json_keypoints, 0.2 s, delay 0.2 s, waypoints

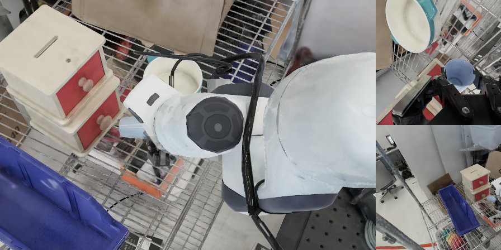R 638 42 90, 51 -24 -83, -46 73 -50, 47. Camera 356 389 864, 25 -43 -87, -87 -49 0
{"arm": {"points": [577.4, 71.2, 189.0, 653.9, 17.5, 106.6, 622.9, 66.7, 73.1]}}

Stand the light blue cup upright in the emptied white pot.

{"arm": {"points": [608.4, 3.3, 233.1, 667.1, -53.8, 144.4, 646.5, -44.2, 128.9]}}
